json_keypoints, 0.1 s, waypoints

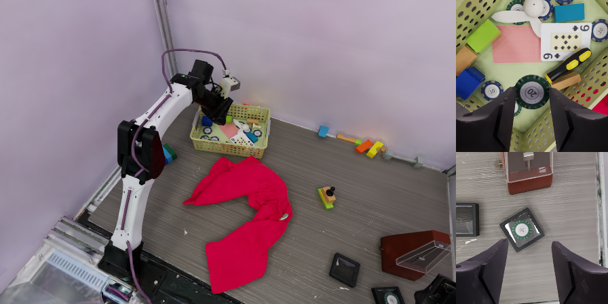R 211 -409 168, 72 -9 -69, -10 -99 2, 50. L 560 266 125, 52 -39 -76, -54 -84 7, 38. Camera -12 -10 803, 53 23 -82, 40 -92 0
{"right": {"points": [124.7, -397.8, 250.9, 214.4, -373.7, 167.3, 207.4, -443.4, 169.0]}, "left": {"points": [498.5, 313.1, 216.2, 544.6, 241.7, 126.6, 576.0, 290.9, 122.7]}}

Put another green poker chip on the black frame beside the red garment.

{"right": {"points": [122.4, -416.1, 246.8, 217.3, -401.0, 166.8, 203.1, -469.6, 167.7]}, "left": {"points": [471.2, 256.6, 243.8, 519.7, 190.4, 152.6, 548.8, 232.4, 151.9]}}
